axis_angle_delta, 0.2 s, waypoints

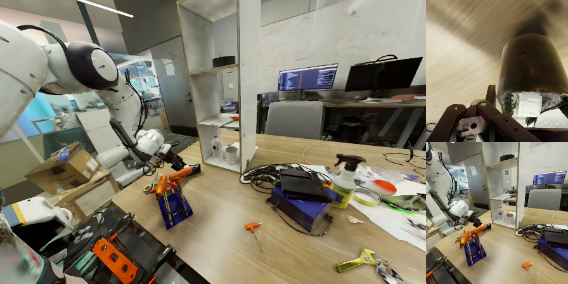R 592 218 61, 40 -47 -79, 72 69 -5, 63. Camera 146 -367 552, 72 55 -42, 56 -82 -10

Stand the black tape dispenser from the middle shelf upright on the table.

position: 1.0 -1.4 -1.3; rotation: -0.67 -0.73 -0.14 4.2; gripper: 2.3
